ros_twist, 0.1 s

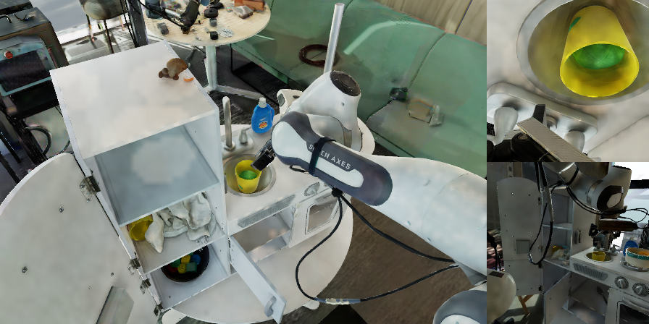R 552 -189 101, 46 20 -87, -41 91 -1, 88. Camera 84 221 780, 53 -40 -75, -60 -80 0

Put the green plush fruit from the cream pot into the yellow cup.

twist: {linear: {x: -0.035, y: -0.011, z: 0.075}, angular: {x: 0.00, y: 0.00, z: 0.00}}
gripper: {position: 0.088}
